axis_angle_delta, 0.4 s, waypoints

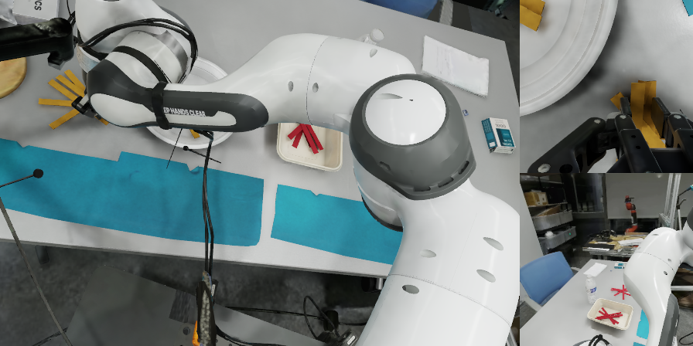R 488 420 20, 0 1 -100, -95 31 1, 27. Camera 53 246 865, 45 -17 -88, 27 -91 31

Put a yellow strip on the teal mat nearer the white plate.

position: 0.1 -0.1 0.2; rotation: -0.70 -0.72 0.05 0.5; gripper: 2.6
